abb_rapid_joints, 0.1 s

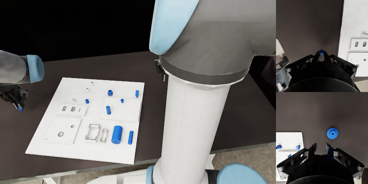R joints -193 -80 120 -129 -90 3, 492 -224 93, -1 0 -100, -27 -96 0, 38. L joints -181 -76 121 -135 -90 14, 481 378 58, 0 0 -100, -26 -97 0, 9. Camera -127 -14 708, 67 -8 -74, -15 -99 -2
T_ROB_R: MoveAbsJ [-192.9,-80.1,119.8,-129.4,-90.1,2.5], vmax, fine, tool0;
T_ROB_R: g_MoveTo 37.7;
T_ROB_L: MoveAbsJ [-180.8,-75.9,121.2,-135.4,-90.0,14.1], vmax, fine, tool0;
T_ROB_L: g_MoveTo 9.3;

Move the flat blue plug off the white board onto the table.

T_ROB_R: MoveAbsJ [-184.4,-82.6,121.5,-128.9,-90.1,10.7], vmax, fine, tool0;
T_ROB_L: MoveAbsJ [-180.2,-73.5,122.7,-139.0,-90.0,15.0], vmax, fine, tool0;
T_ROB_L: g_MoveTo 0.2;
